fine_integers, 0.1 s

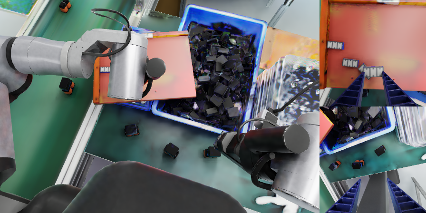R 257 -157 261, 16 14 -98, -29 -94 -18, 57. L 415 154 215, 39 18 -90, 43 -90 1, 37. Camera 143 -10 835, 30 10 -95, 30 -95 0
25658,-15685,26089,-29401,4523,-2088,5740,41539,15410,21486,-29061,-6568,-6546,3720

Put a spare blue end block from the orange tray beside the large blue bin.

25635,-15705,26067,-29399,4522,-2089,5780,39084,13374,24213,-28975,-6498,-6698,2490
